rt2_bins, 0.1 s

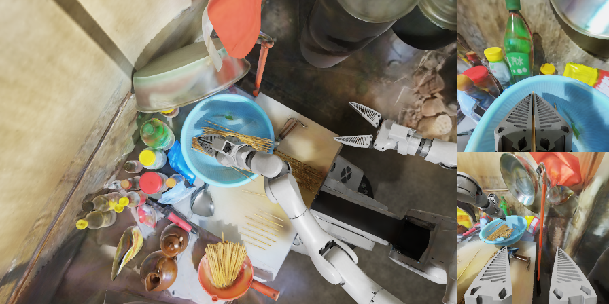R 351 -266 221, 92 -1 -39, 0 -100 2, 119. L 777 -18 147, 77 -1 -63, -1 -100 1, 2. Camera 640 61 1379, 3 -6 -100, -92 -40 0

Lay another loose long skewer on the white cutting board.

0 128 128 128 128 128 128 2 118 133 128 125 126 129 255
